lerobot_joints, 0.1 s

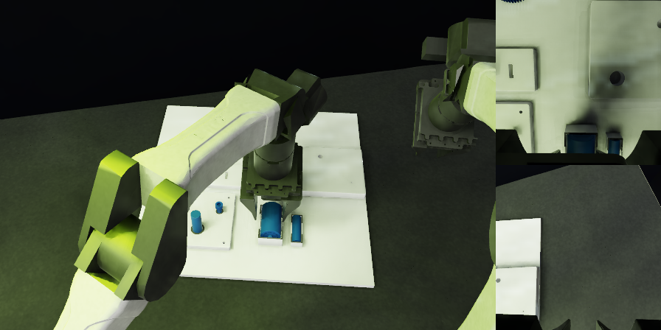R joints -19 94 69 -31 0 0, 369 -374 108, 53 -18 -83, -32 -95 0, 30. L joints -46 147 138 -71 -7 -31, 346 -111 38, 21 -4 -98, -25 -97 -1, 41. Camera -131 12 717, 65 -12 -75, -19 -98 0
{"right_j1.pos": -18.8, "right_j2.pos": 94.4, "right_j3.pos": 69.3, "right_j4.pos": -30.5, "right_j5.pos": 0.0, "right_j6.pos": 0.2, "right_grip.pos": 41, "left_j1.pos": -45.9, "left_j2.pos": 147.0, "left_j3.pos": 137.9, "left_j4.pos": -70.6, "left_j5.pos": -6.7, "left_j6.pos": -30.5, "left_grip.pos": 56}

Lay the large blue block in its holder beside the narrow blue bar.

{"right_j1.pos": -18.8, "right_j2.pos": 94.4, "right_j3.pos": 69.3, "right_j4.pos": -30.5, "right_j5.pos": 0.0, "right_j6.pos": 0.2, "right_grip.pos": 41, "left_j1.pos": -47.0, "left_j2.pos": 136.1, "left_j3.pos": 130.3, "left_j4.pos": -71.0, "left_j5.pos": -7.5, "left_j6.pos": -31.6, "left_grip.pos": 55}
